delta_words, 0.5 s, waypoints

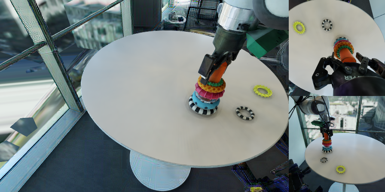R 224 316 390, 0 100 1, -80 1 -60, 88. Camera 449, 1 72 70, 100 -1 0

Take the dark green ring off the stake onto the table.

R right 4 down 2 near 2 tipaway 0 close 35
